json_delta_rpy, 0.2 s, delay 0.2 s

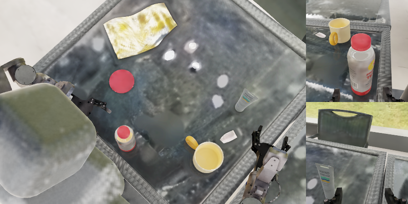R 464 -331 198, 92 27 -29, 28 -96 0, 70. L 182 98 130, 17 -92 -34, -98 -19 0, 70. Camera 51 -226 1322, 23 19 -96, 65 -76 0

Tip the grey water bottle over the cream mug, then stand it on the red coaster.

{"left": {"position": {"x": 4.6, "y": -27.7, "z": -9.4}}}
